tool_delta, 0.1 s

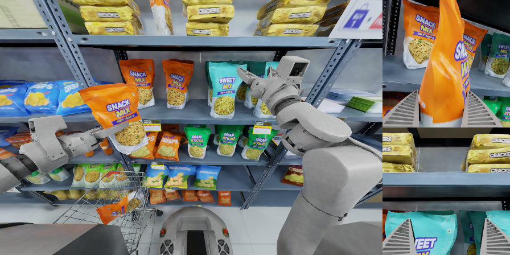R 259 39 503, 1 -29 96, 100 0 -1, 119. L -316 242 396, 34 12 93, 93 -21 -31, 78. Base. Camera 299, 0 54 84, 100 0 0

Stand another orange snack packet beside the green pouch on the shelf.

R500500500500500500501 L536526517490506510489 B500500500
